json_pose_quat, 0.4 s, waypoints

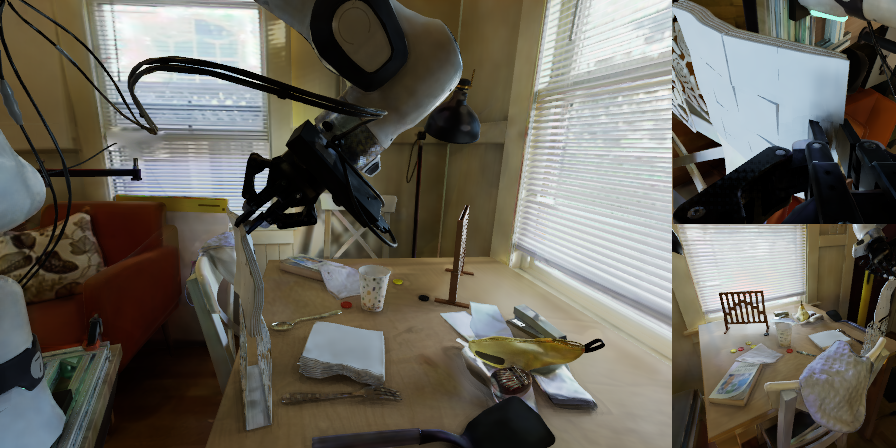R 335 -28 326, -63 42 -65, -71 3 70, 13. Camera 263 -510 438, 39 89 -23, 92 -40 2
{"arm": {"position": [0.335, -0.028, 0.326], "rotation": [0.124, 0.571, -0.707, -0.397], "gripper": 0.013}}

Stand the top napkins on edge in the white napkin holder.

{"arm": {"position": [0.339, -0.019, 0.236], "rotation": [0.115, 0.564, -0.720, -0.388], "gripper": 0.000}}
